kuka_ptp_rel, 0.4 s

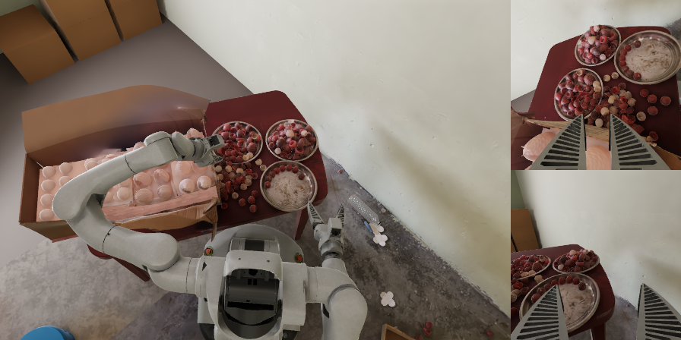R joints -142 5 9 -166 5 -24 6, 360 -268 202, 94 -2 -35, -3 -100 0, 119. L joints -14 76 60 -140 -78 79 -8, 507 169 293, 50 -25 -83, -82 -45 -36, 37. Camera -152 -1 1328, 50 1 -87, 7 -100 2

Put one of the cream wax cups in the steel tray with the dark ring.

L: PTP_REL {A1 -3.24, A2 -2.62, A3 4.62, A4 2.59, A5 11.16, A6 -1.48, A7 -11.22}
L: GRIP(38.1)
